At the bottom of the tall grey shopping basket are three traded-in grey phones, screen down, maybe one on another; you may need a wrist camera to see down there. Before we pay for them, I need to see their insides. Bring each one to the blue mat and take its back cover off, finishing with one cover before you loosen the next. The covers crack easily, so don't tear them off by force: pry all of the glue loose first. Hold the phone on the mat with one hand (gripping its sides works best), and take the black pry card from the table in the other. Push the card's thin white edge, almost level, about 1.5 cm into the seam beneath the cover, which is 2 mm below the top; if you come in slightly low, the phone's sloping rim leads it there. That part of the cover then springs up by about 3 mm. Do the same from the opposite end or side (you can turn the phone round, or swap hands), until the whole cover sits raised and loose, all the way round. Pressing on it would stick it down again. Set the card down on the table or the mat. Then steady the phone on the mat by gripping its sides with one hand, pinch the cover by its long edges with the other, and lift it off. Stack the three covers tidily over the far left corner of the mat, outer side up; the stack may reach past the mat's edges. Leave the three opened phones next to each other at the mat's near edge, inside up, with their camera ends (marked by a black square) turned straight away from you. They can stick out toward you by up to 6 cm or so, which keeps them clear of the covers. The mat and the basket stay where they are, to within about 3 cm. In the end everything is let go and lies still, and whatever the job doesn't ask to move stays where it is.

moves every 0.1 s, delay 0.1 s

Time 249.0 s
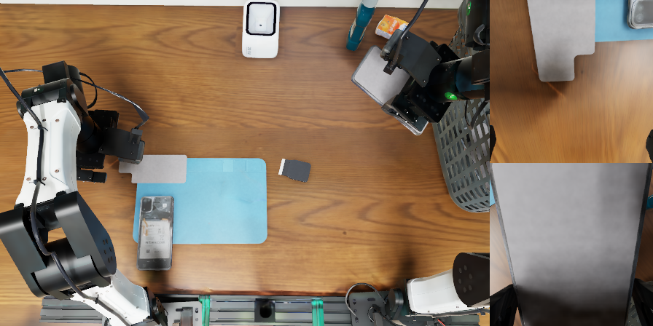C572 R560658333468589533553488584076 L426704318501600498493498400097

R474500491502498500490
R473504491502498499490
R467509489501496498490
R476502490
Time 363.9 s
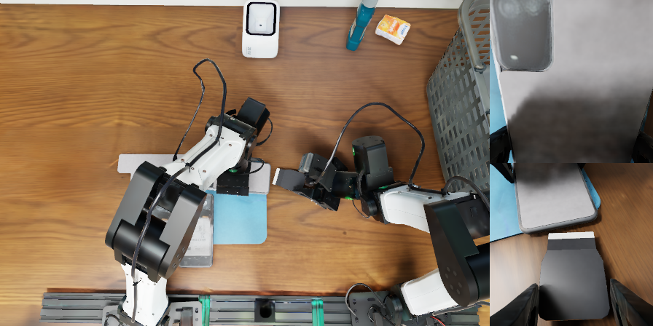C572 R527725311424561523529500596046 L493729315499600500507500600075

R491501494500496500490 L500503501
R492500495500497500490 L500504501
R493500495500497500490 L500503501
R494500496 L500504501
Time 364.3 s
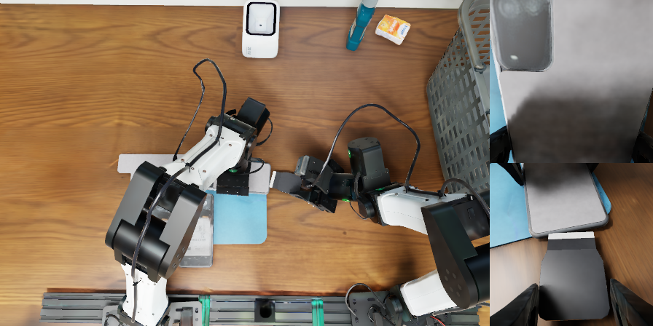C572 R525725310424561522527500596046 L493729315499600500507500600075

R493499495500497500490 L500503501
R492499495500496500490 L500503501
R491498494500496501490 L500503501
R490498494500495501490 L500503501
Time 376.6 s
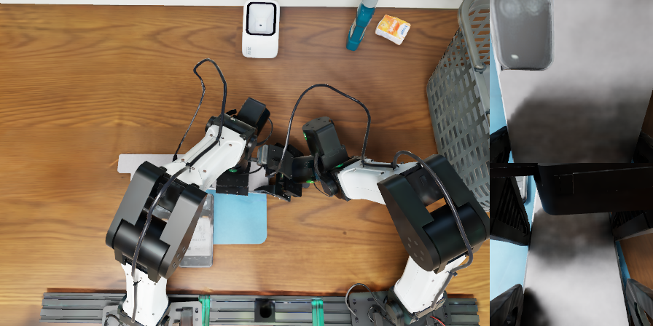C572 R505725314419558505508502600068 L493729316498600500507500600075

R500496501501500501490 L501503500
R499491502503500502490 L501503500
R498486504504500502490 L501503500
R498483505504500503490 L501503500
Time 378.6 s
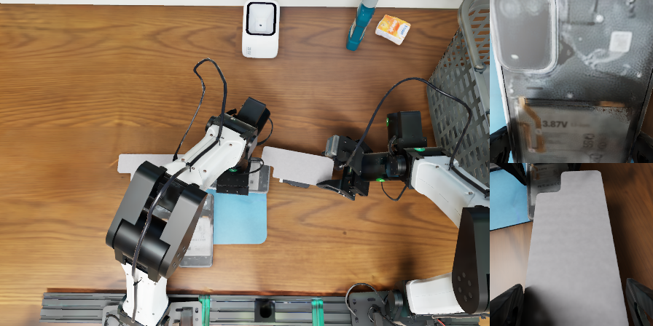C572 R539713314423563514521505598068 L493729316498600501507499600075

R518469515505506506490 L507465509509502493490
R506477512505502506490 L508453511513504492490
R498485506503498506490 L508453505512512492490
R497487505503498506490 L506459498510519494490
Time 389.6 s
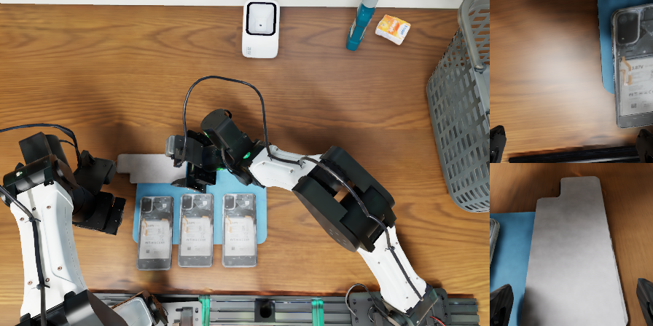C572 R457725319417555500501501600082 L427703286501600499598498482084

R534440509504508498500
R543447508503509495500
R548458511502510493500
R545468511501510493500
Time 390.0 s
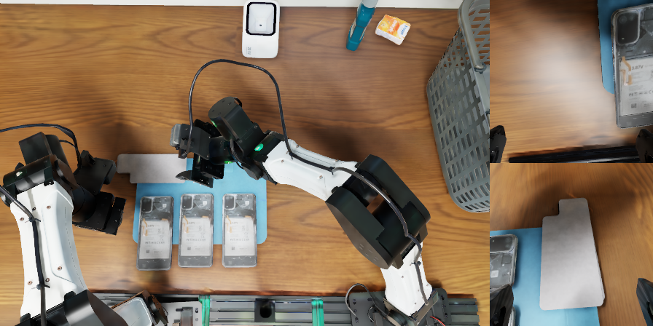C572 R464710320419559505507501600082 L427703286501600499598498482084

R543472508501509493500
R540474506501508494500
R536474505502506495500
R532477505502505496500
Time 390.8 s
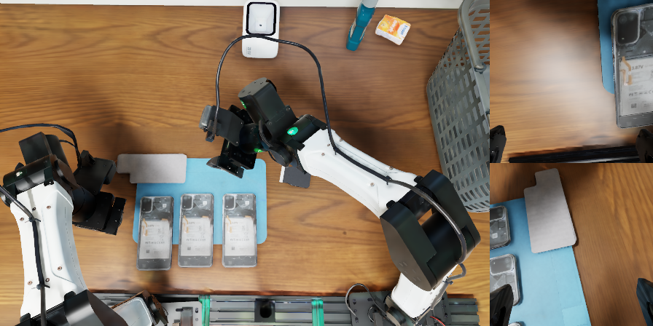C572 R482702323429570512520504598082 L427703286501600499598498482084

R516480504504502500500
R514478504504502500500
R514479503504502500500
R514479504504502500500
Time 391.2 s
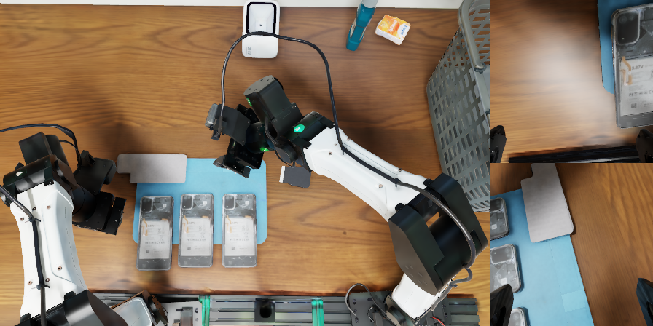C572 R485701323432572512523505597082 L427703286501600499598498482084

R512478505504502501500
R510479504504501501500
R507480504505500502500
R505480504505500502500
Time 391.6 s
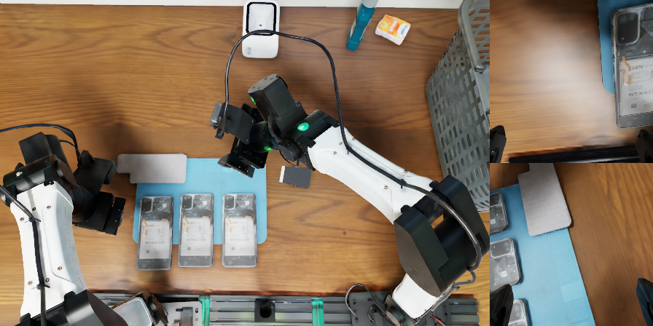C572 R488700323433574512524506597082 L427703286501600499598498482084

R505480504505500502500
R505480504505500502500
R504482504504500502500
R502490503503500502500
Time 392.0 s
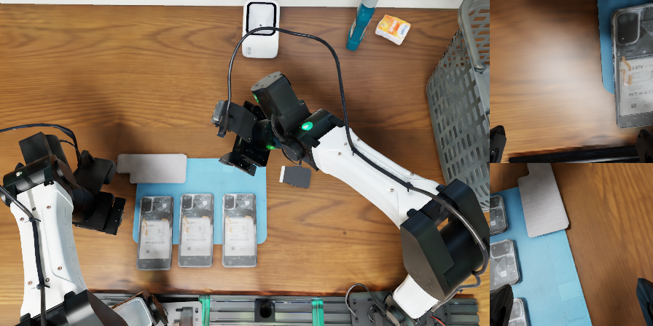C572 R488697324433572515524503597082 L427703286501600499598498482084

R501498501
R501502499
R501503499
R501503499
R501503498
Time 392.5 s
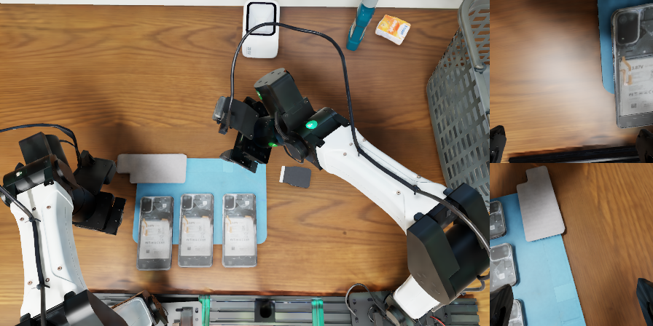C572 R489694325432571516524501597082 L427703286501600499598498482084

R501504497
R501504497
R501503498
R500502498
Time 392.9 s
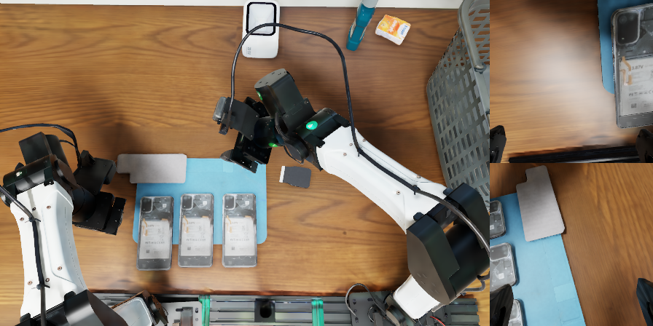C572 R489695325432571516524501597082 L427703286501600499598498482084

hold
hold
hold
hold
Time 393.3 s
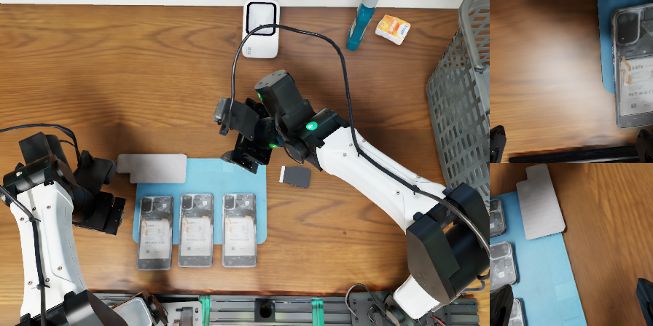C572 R489695325432571516524501597082 L427703286501600499598498482084

hold
hold
hold
hold
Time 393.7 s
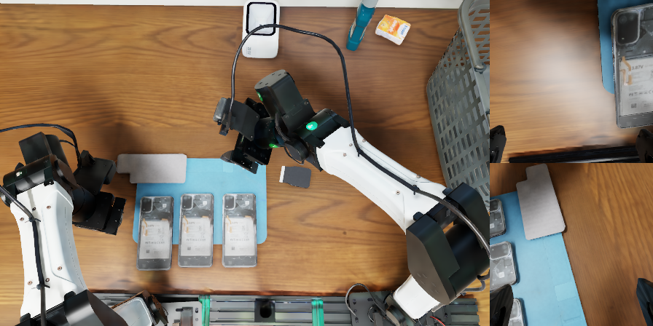C572 R489695325432571516524501597082 L427703286501600499598498482084

hold
hold
hold
hold
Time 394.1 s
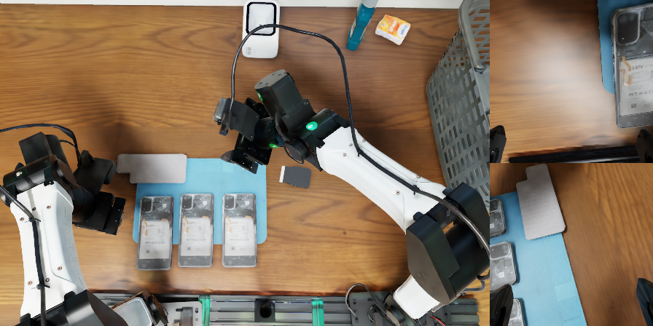C572 R489695325432571516524501597082 L427703286501600499598498482084

hold
hold
hold
hold
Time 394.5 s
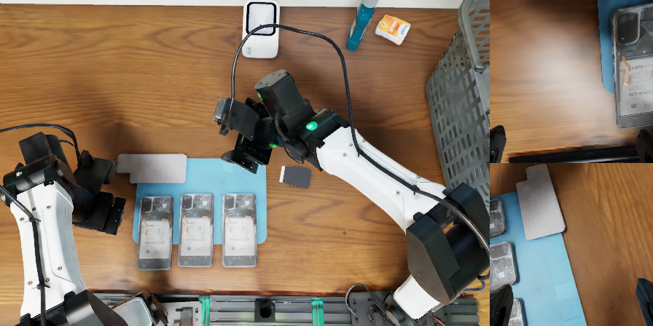C572 R489695325432571516524501597082 L427703286501600499598498482084

done
